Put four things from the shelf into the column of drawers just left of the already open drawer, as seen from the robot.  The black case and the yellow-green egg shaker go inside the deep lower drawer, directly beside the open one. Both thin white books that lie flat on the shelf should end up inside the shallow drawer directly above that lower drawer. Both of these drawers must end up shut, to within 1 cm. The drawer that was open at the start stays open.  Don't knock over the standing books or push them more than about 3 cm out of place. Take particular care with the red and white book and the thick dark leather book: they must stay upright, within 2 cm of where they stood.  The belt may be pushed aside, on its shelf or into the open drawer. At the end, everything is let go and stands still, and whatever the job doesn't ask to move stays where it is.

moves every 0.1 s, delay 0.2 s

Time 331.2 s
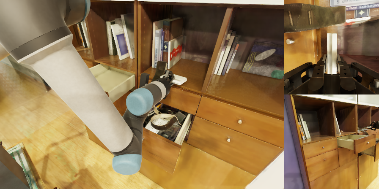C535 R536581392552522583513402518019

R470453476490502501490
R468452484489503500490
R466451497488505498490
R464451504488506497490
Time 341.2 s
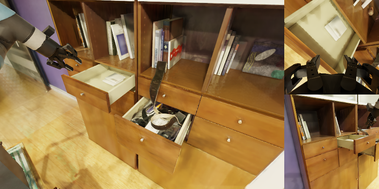C535 R422571406547577543583444508050

R508518492505509508500
R515535484510518516500
R518548476514526522500
R518553472516531526500
R514552470517534527500
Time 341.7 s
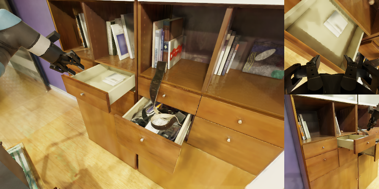C535 R426579403544579544589455492050

R510546471516532525500
R505535476514527520500
R503522484509518514500
R501509493504508507500
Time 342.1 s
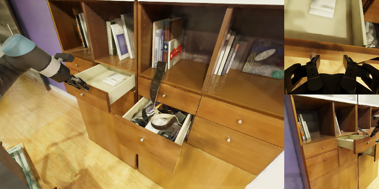C535 R430597392536582545586490450050

R500503498
hold
hold
hold
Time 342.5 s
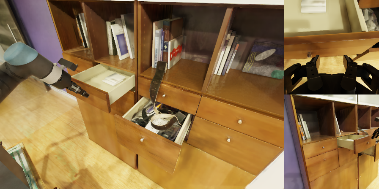C535 R431601390534582546580500440050

hold
R503500505
R506500510
R507500511
R505499508
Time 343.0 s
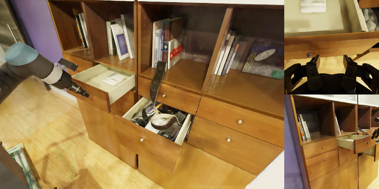C535 R431601391534582546580500440050

R504499506
R504499507
R504499507
R505499510
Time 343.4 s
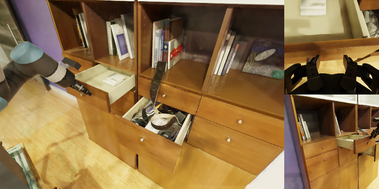C535 R433601393534582546580501440050

R507499512
R508499515
R509499515
R509498515
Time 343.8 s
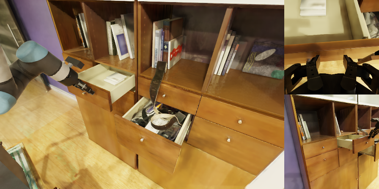C535 R435601397534582546580501440050

R509498515
R508498514
R508498515
R508498515
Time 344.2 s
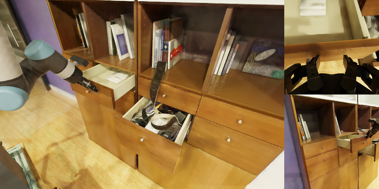C535 R439601402534582546580501440050

R508498516
R508499515
R509499515
R509499515
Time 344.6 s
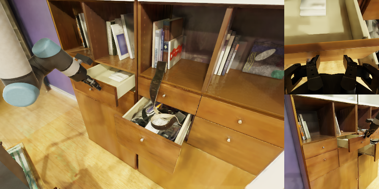C535 R442601407534582546580500440050

R508499514
R507500514
R507500515
R508500515
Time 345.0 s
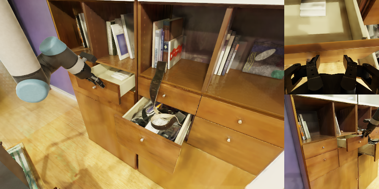C535 R445601412534582546580500440050

R508500515
R508501515
R507501515
R507501514
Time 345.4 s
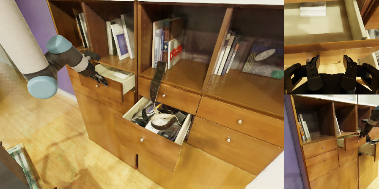C535 R448600417534582546580500440050

R507501514
R507501515
R507501515
R507501515
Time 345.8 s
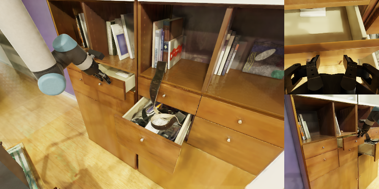C535 R452600422534582546580500440050

R507501515
R507501515
R507501514
R507501514
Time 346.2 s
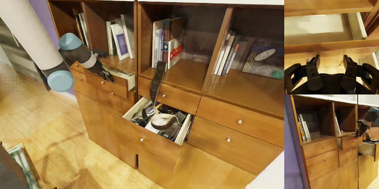C535 R454600427534582546580500440050

R507501515
R507501515
R507501515
R507501515
